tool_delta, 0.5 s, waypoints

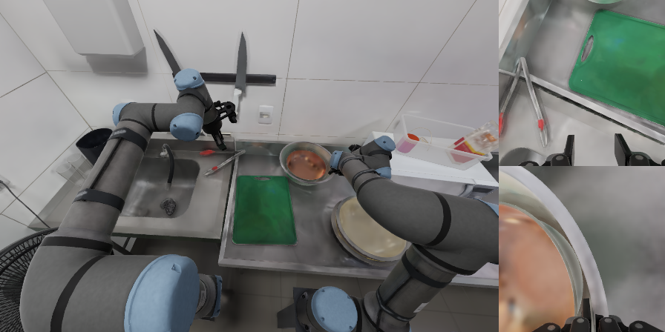R 451 798 647, -36 90 24, 75 43 -51, 6. L -110 530 578, 18 96 21, 35 14 -92, 40. Camera 938, 0 76 65, 100 0 0

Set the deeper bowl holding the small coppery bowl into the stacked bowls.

R388582359501498497494 L500500500500500500500
